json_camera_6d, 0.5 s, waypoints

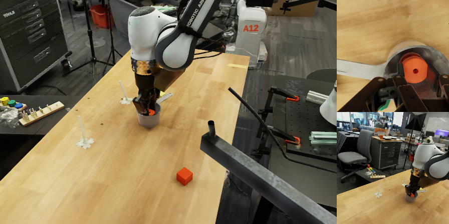R -66 -1 952, 1 78 62, -50 54 -68, 36. Camera 639, 0 -78 -62
{"arm": {"position": [-0.066, -0.001, 0.952], "rotation": [0.868, 0.301, -0.394, -0.496, 0.542, -0.678], "gripper": 0.036}}

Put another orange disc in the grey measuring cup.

{"arm": {"position": [-0.065, -0.009, 0.946], "rotation": [0.868, 0.300, -0.395, -0.496, 0.542, -0.679], "gripper": 0.051}}
